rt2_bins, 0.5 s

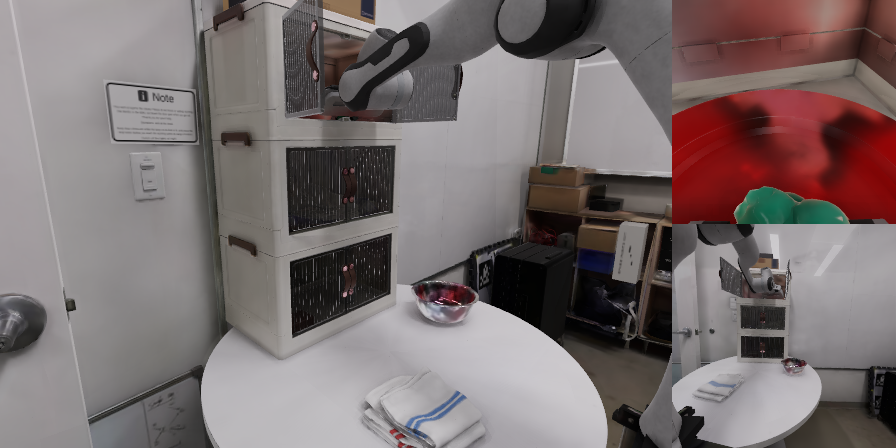R 833 -158 586, 75 -20 -64, -25 -97 0, 45. Camera 42 605 532, 71 -66 -23, -68 -73 -1

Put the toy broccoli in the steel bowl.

0 77 145 151 129 135 141 126
